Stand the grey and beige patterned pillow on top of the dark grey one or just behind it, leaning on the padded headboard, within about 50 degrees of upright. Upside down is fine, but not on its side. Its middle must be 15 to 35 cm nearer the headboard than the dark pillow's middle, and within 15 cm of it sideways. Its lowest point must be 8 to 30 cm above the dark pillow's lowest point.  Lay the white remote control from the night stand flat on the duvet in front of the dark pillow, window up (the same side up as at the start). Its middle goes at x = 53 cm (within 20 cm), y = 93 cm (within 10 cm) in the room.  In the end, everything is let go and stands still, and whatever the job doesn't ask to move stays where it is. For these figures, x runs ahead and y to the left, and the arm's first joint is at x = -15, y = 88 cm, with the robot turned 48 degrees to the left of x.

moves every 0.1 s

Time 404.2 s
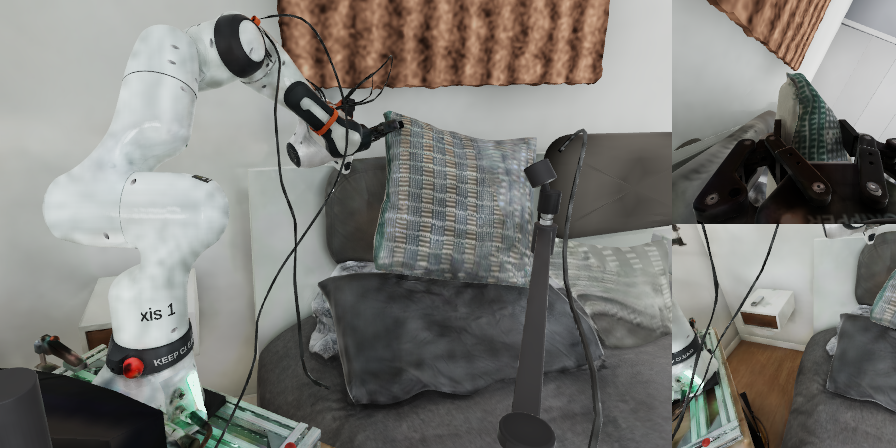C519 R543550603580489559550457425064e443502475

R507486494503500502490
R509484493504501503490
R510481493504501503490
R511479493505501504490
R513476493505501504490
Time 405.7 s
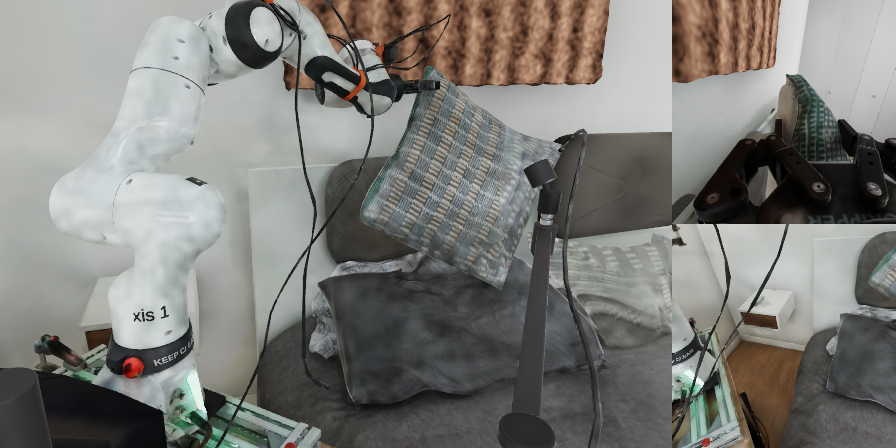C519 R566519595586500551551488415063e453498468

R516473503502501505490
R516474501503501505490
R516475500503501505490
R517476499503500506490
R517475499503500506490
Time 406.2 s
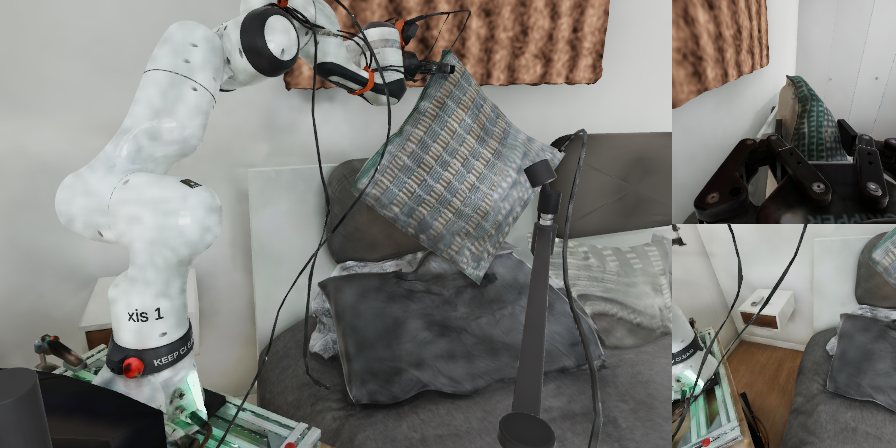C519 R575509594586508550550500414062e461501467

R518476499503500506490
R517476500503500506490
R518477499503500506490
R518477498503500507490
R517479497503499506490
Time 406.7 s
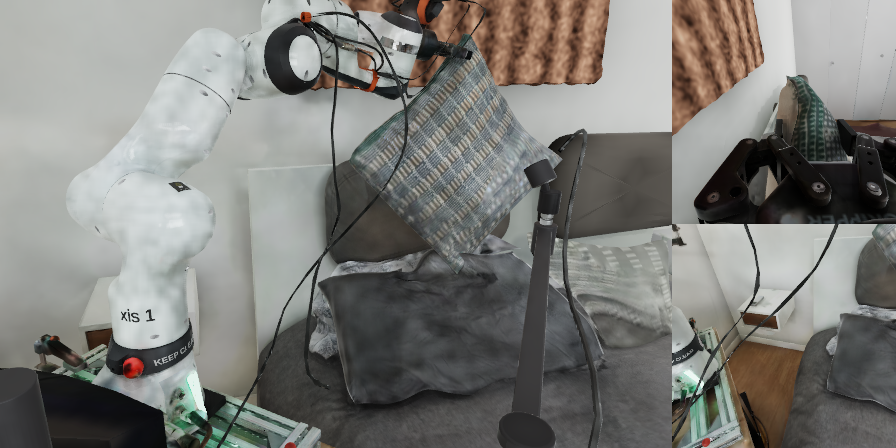C519 R585499592585517550549513414061e470506466

R515480498503499506490
R511486498502499504490
R507490499501499503460
R503492499501499502460
R504492498501500502460
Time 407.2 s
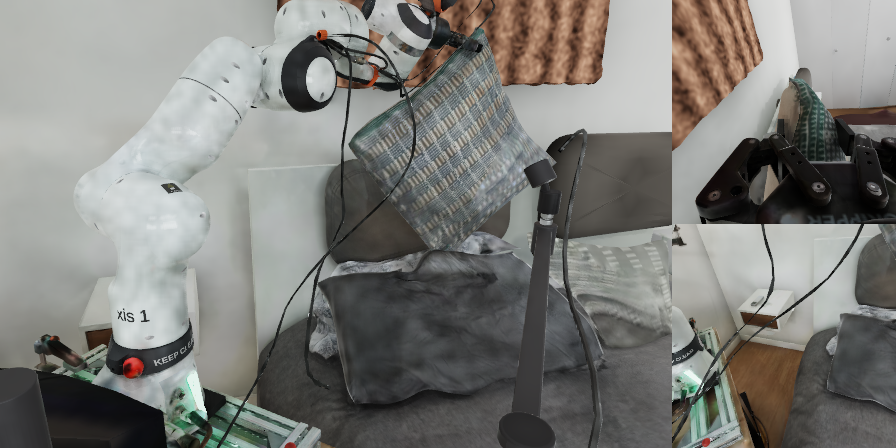C519 R590495590583522552548520415058e475511466

R504492498501499501490
R504493499501499502490
R504493498
R501494500
R498495502
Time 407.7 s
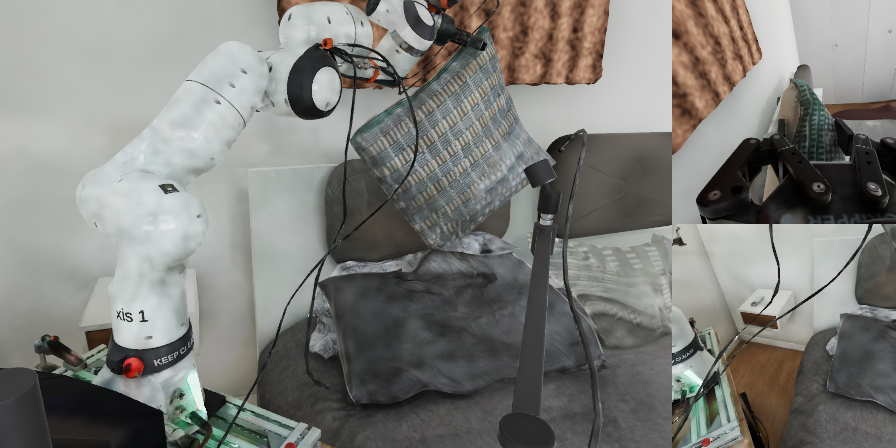C519 R592494590582524552548522415057e477513466

R498495501
R498495501
R498495501
R499496501
R500498500
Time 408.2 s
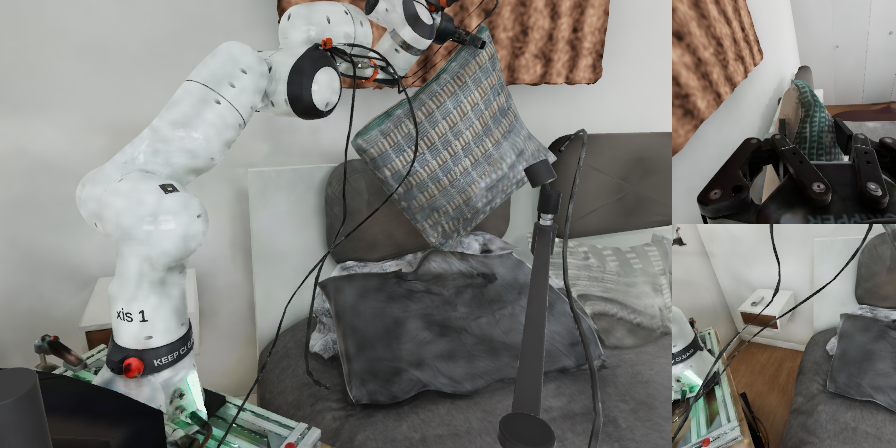C519 R592493590582524553548522415055e477513466

R500499500501500500460
R500499500501500500460
R500499500500500500460
hold
hold
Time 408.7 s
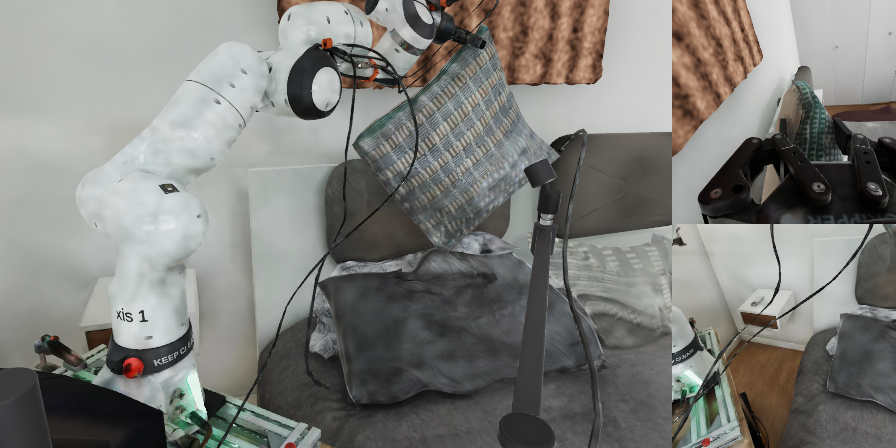C519 R592493590582524552548522415054e477513466

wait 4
R501498498
R501497496
R503497494
R503498494
R503500495
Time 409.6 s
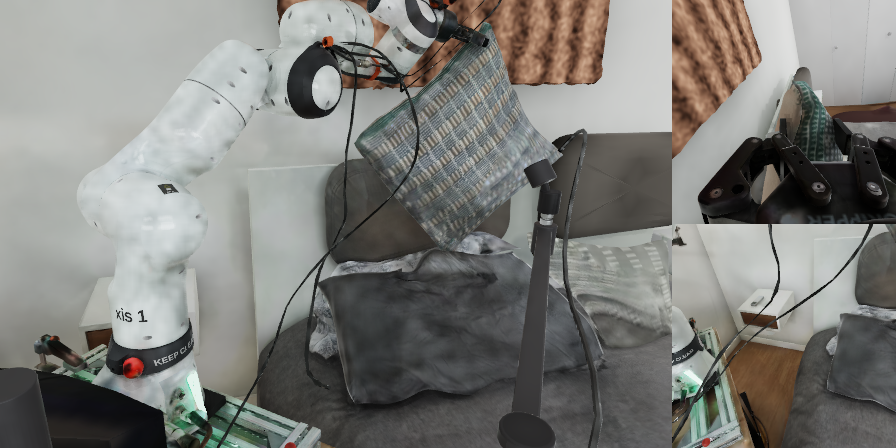C519 R594492588582524552548522415054e477512465

R503500495
R504500495
R504500495
R504500495
R504501496
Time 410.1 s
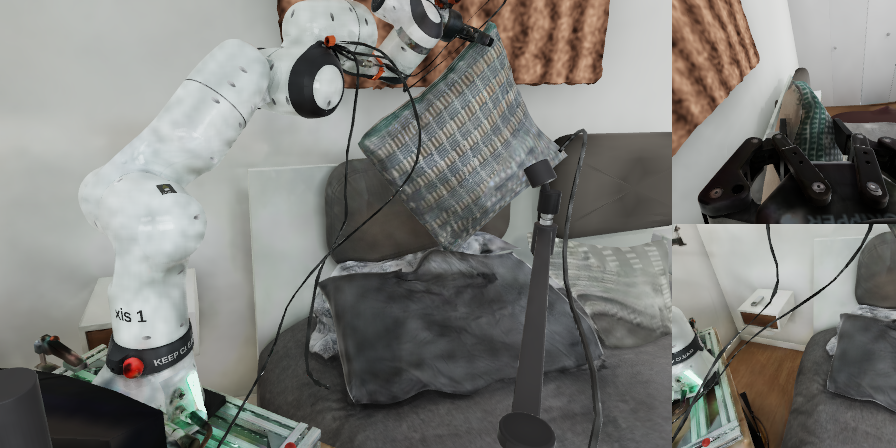C519 R596492586582524552548522415054e478512464

R504501495
R503503497
R502505498
R501505499
R500506499
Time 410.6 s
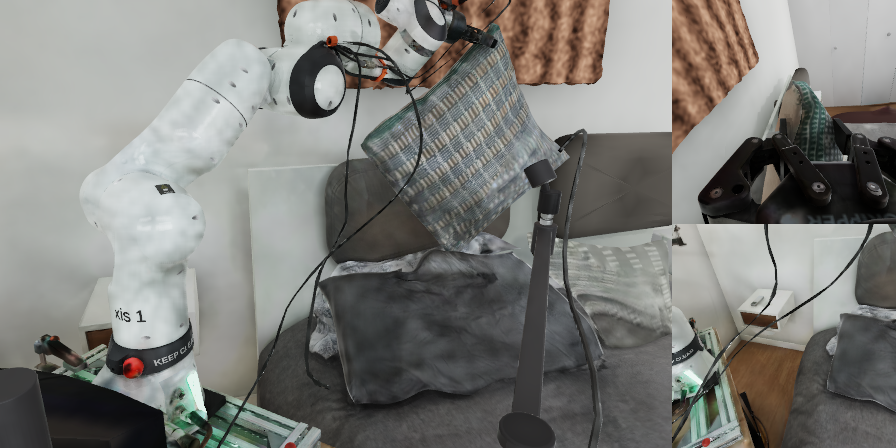C519 R598493584582523553548523415054e479512463

R500508500
R500509500
R500500500500500500490
hold
hold
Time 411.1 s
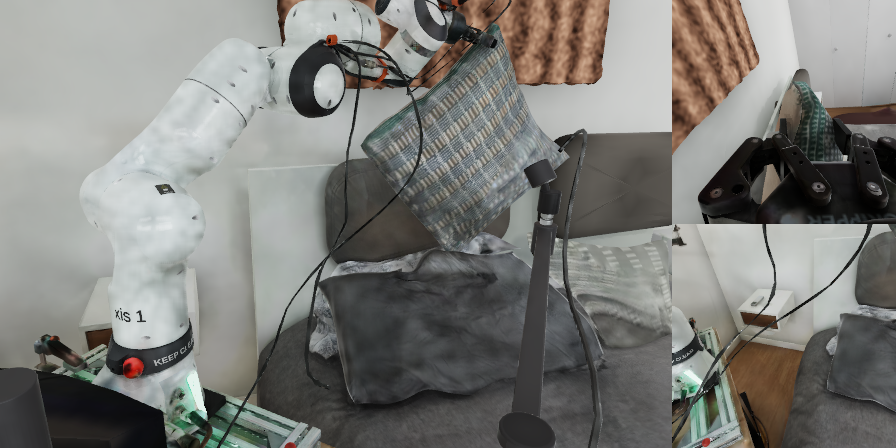C519 R597493584582523553549523416053e478511463

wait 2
R498502499
R495501498500500499490
R491501497
R489501496501500498490
R486501495501500497490
R484501494501500497490
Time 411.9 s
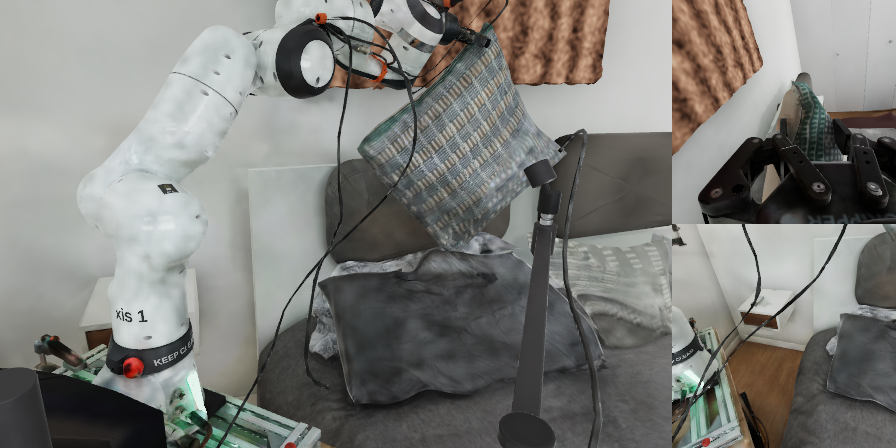C519 R593492583582520554550522416053e475505460

R480501491501500497490
R477501490501500496490
R474501489502500495490
R474501488502500495490
R473502487502500495490
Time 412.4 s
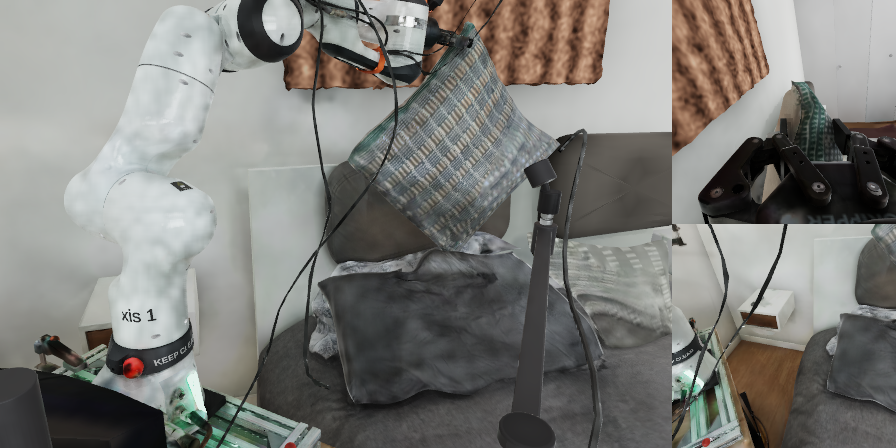C519 R580492579582511556553520418053e462492455

R473503487502500495490
R473503486502500495490
R474504487502501495490
R474504487502501495490
R473505489502501494490
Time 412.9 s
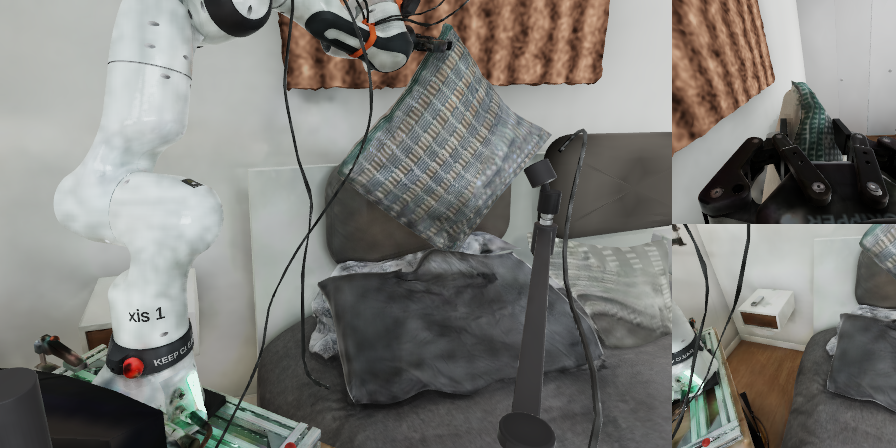C519 R565494575583501556555517418053e451483448

R472506490502500494490
R472507491501500494490
R473508492501501494490
R473508493501501494490
R473510494501500494490
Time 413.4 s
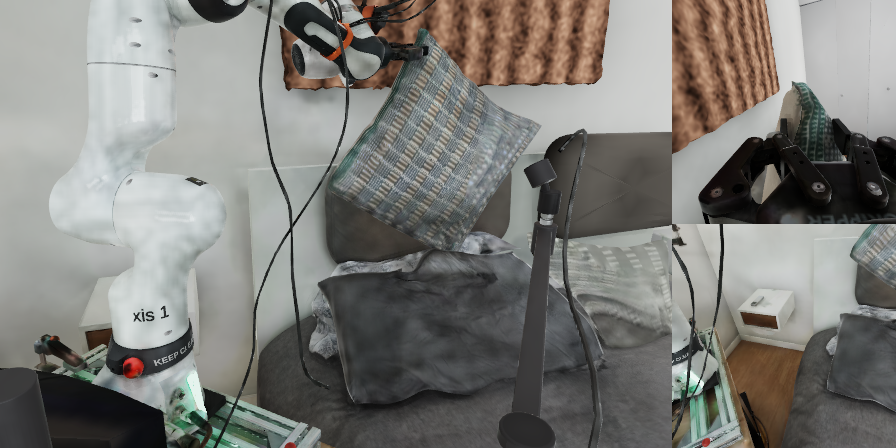C519 R551497572582491556557512419052e444477440

R473511494501500494490
R476511493501500494490
R477512494501500494490
R482513493501500495490
R485514494500500495490
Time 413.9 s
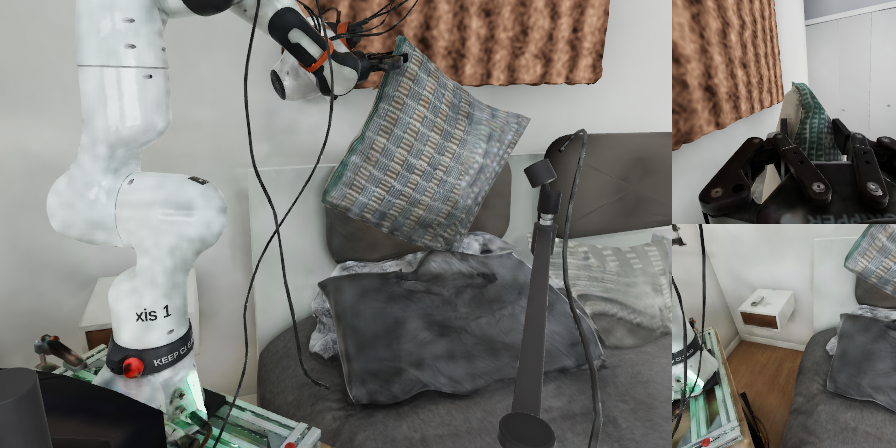C519 R539501571580482556558508419052e441475435

R492511495
R497513495500500497490
R498515494500500497490
R498515495
R500516496500500498490
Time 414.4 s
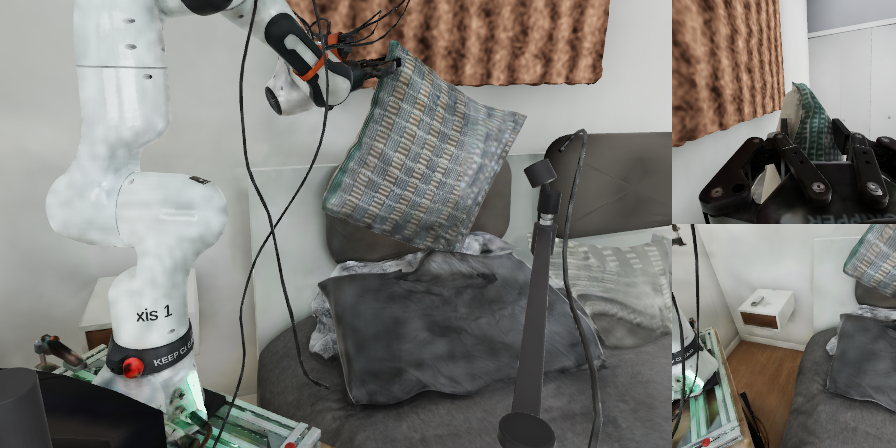C519 R535504570579476557559505420052e440475434

R503516496
R503519496500500498490
R503517497
R503518497499500499490
R504518496499500499490
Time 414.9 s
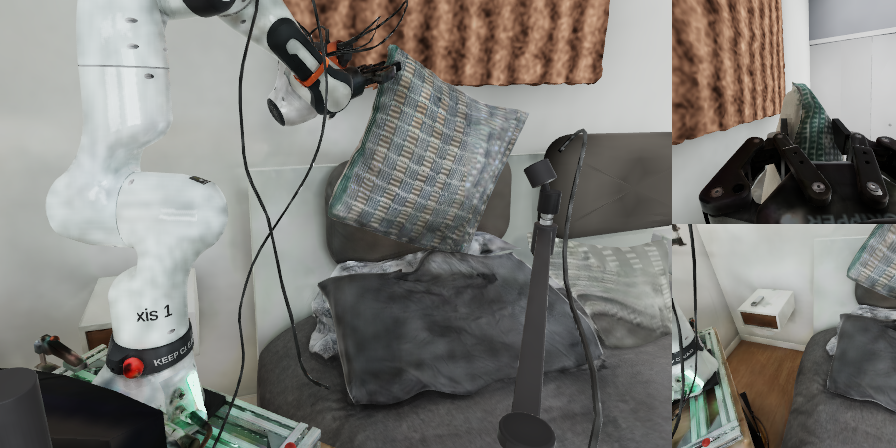C519 R535506570577472557560503420052e440476436

R504517496
R504514496
R503510496
R503509496
R503509496
R503509496
R503509496
R503509496
R503509496
R501511497499500500490
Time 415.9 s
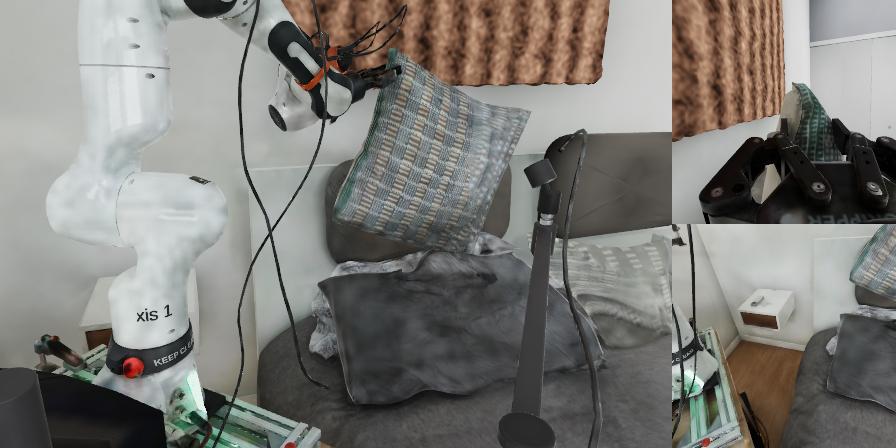C519 R535508570577471557560501420052e441476437

R500513498499499499490
R497515500499499498490
R496515500499499497490
R494516501499499496490
R494517501499499495490
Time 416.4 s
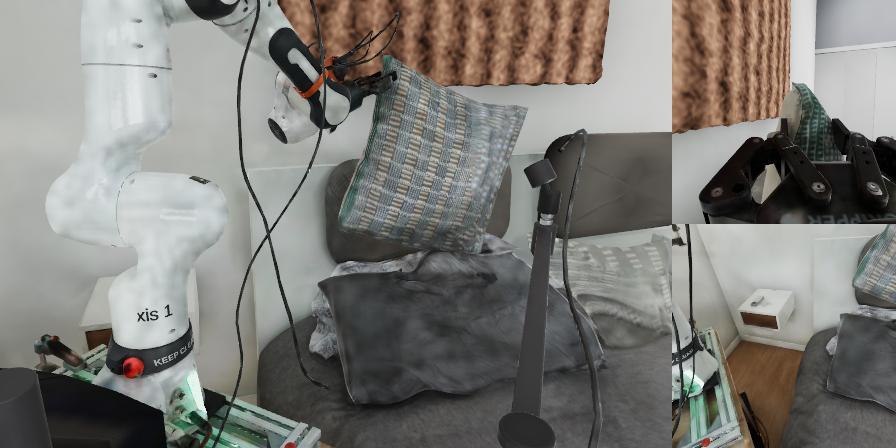C519 R532513572574466558561496421052e441477440

R495516501499499495490
R496515500499499496490
R498516499500499496490
R499518498500499495490
R501519498500499495490
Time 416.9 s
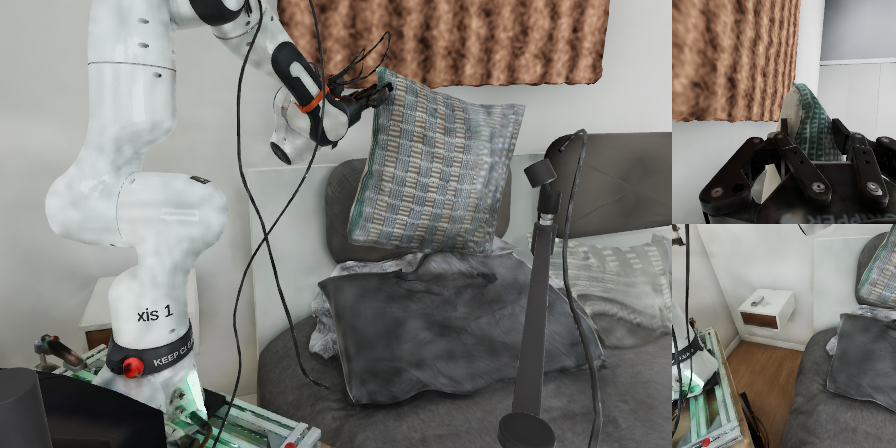C519 R530520573570460560561489422052e441479445

R502515497500499497490
R503511497500499498490
R502510497
R502511497500499498490
R503511497
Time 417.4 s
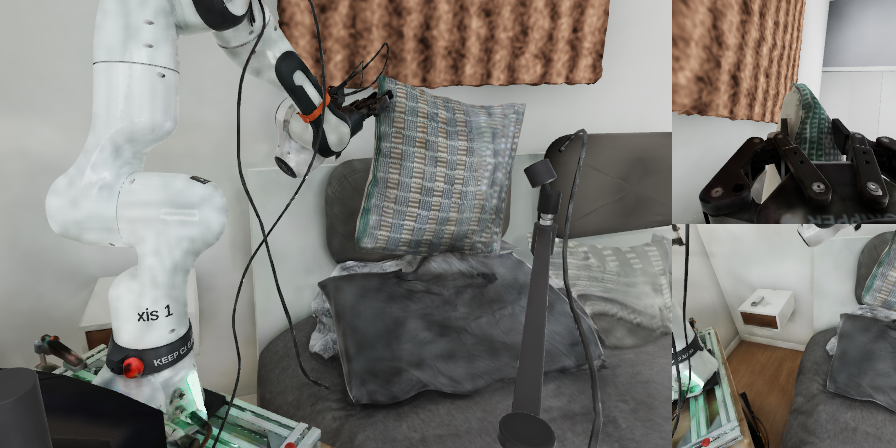C519 R531524573567457561561486422052e442480448

R503508496
R503507496500499499490
R502508496
R502507496
R501504497
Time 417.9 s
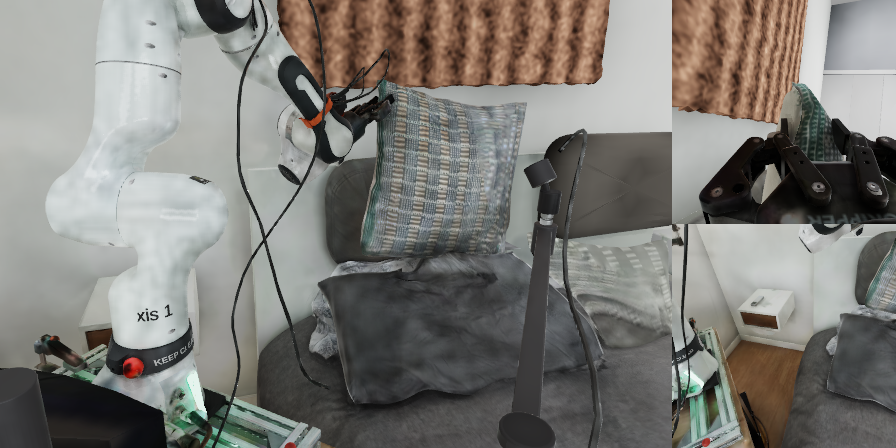C519 R531527573566456561562485423051e442481450

R501502498
R501502498
R501502498
R500502498
hold
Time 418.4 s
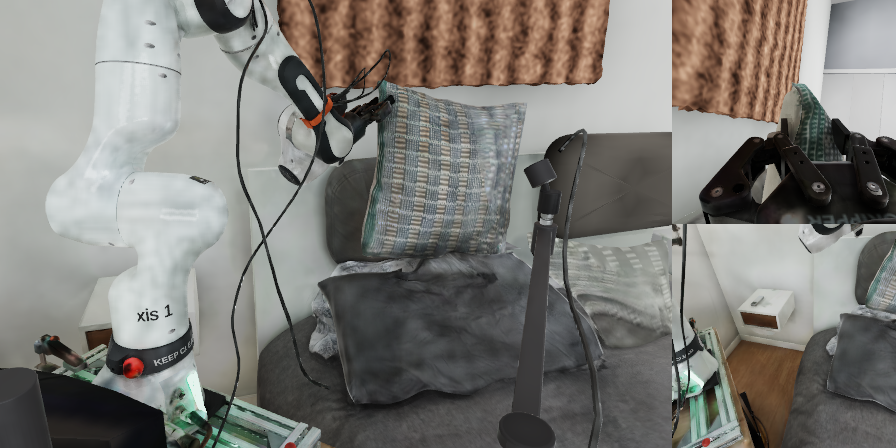C519 R531527572566456561562486423051e442481450

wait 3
R502500498
R503500495501500500490
R506500491503500500490
R507501489503501500490
R509501489504500500490
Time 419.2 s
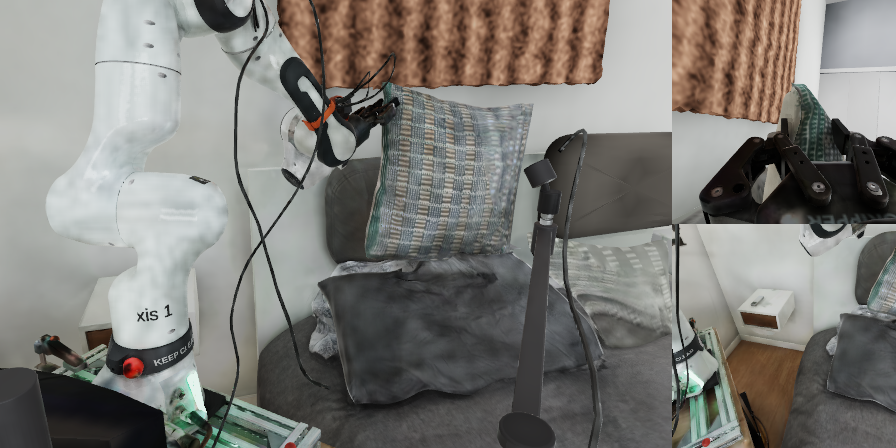C519 R534528569567455560562488422051e443481449

R510500490504500499490
R510501493503500499490
R509502496502500499490
R510501500502499498490
R513501501502499498490
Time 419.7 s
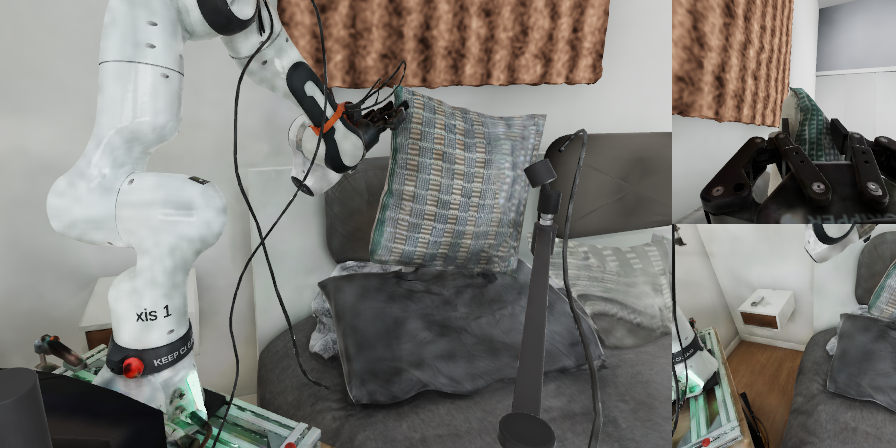C519 R540529565567453558562491422049e444482451

R516503502501499498460
R513502502501500499460e498507513
R510503502501500499468e496507513
R500500500500500500478
R500500500500500500488
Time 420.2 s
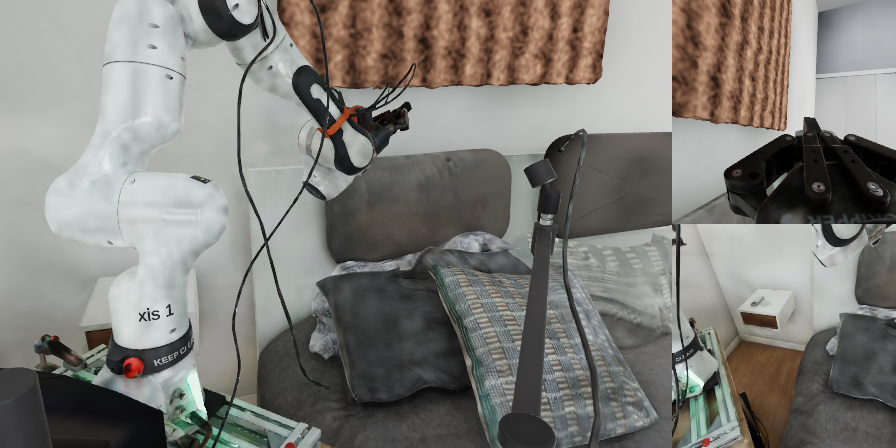C519 R545530565565450557562492422002e444485456

hold
R500501502
R499501502
R499501502
hold
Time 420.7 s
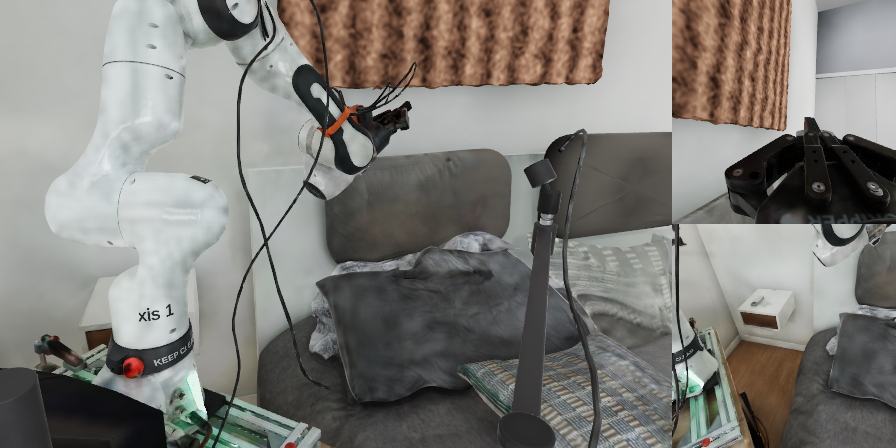C519 R546530565566451557562492422000e444485456

hold
hold
hold
hold
R498504493500500500540
R496509486500500500540
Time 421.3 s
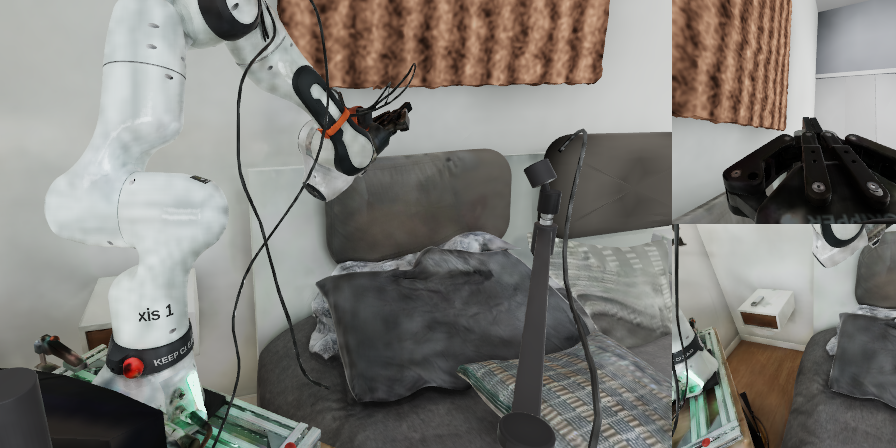C519 R545531564566451557562492422009e444485456

R492516477499500500540
R490519473498500499540
R494512483499500499540
R495513484498500499540
R495519483497501499540e493501504
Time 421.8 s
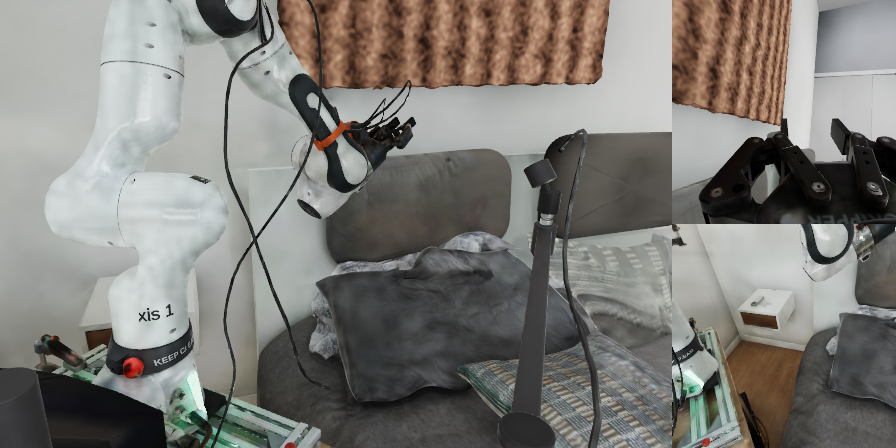C519 R543538555565451558561489422052e444484454

R494526475496501499537e492501505
R493525477497501499527
R496525478496501499517
R497526476495501498508
R497517485497500499500
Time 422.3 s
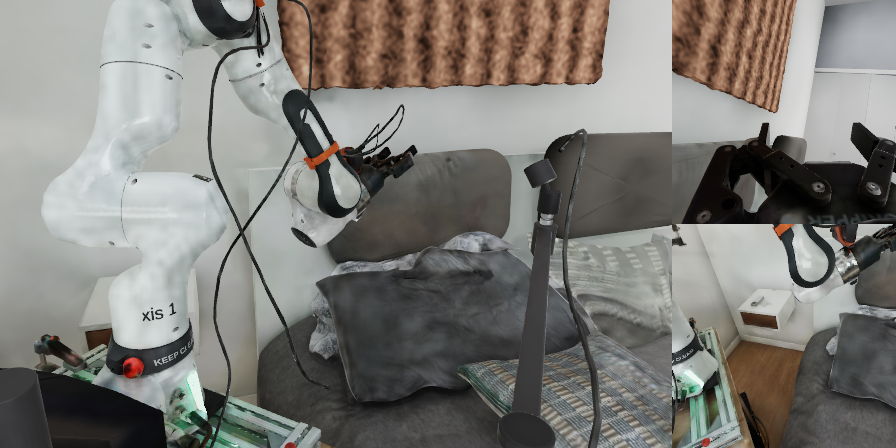C519 R541553542566455560559481421089e443485456

R498517486497501499500e491507513
R498522484495501498500e488510518
R497530478494501498500
R498517485497501498500
R501516486497502499500
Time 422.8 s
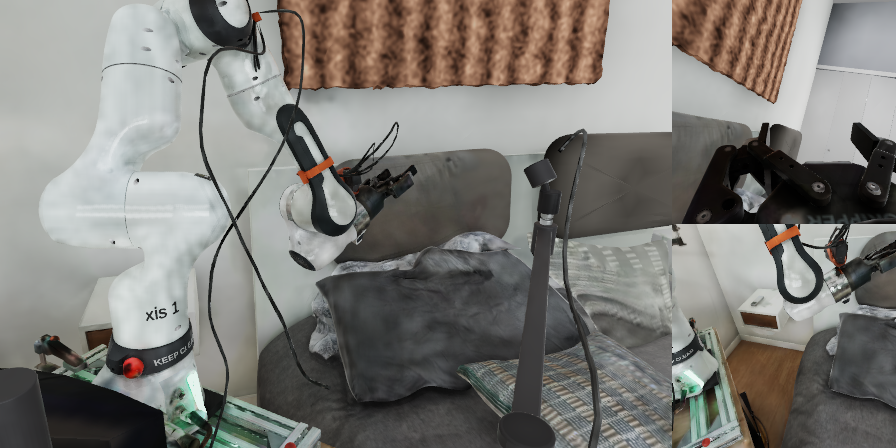C519 R540564534565457563557473422089e440490463

R500523484495502499500e487516522
R499532478493502498500e483524530
R498517488497500498500
R501517488496501498500
R504521482494502498500e491521519
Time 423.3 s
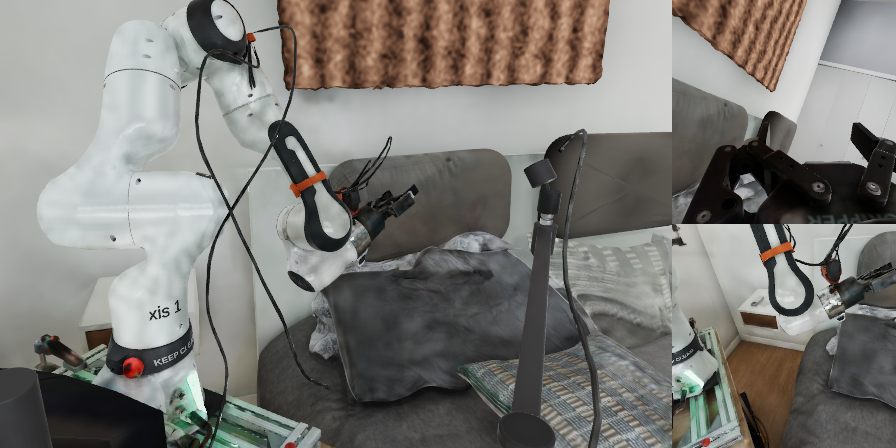C519 R541577525566462565553462424089e435499473

R502531479493502498500e487531527
R498518489496501498500
R501517490496501498500
R505521484494502498500e495524516
R505532480492502497500e494536522
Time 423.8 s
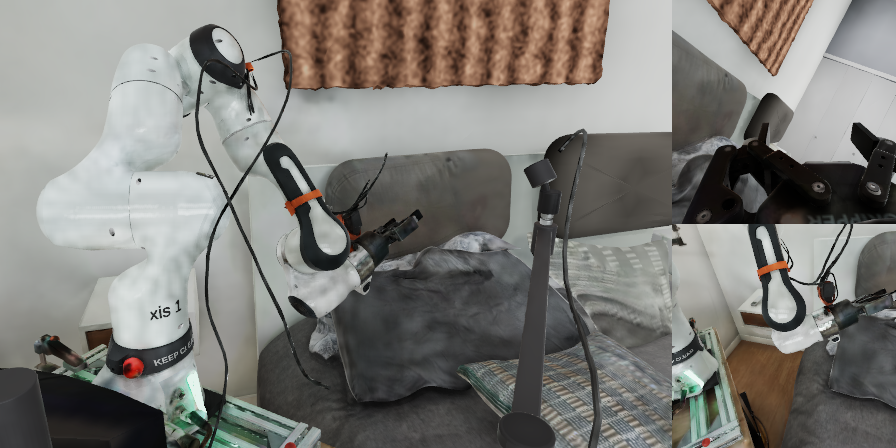C519 R543590517567467567549451428089e432511483

R500519490496501498500
R502517491496502498500
R506521485493503498500
R506531480492502497500e499535515
R503519490496501498500e494529512
